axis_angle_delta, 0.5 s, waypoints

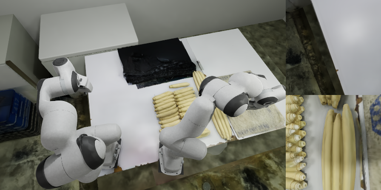R 299 -687 206, -8 37 -92, 22 -90 -38, 48. L 263 415 337, -4 3 -100, -2 -100 -3, 78. Camera -174 -14 1209, 46 2 -89, 8 -100 2

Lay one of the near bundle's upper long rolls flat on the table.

right position: 1.1 -1.1 -12.2; rotation: 0.93 0.37 0.00 10.1; gripper: 4.9
left position: 0.0 0.0 0.0
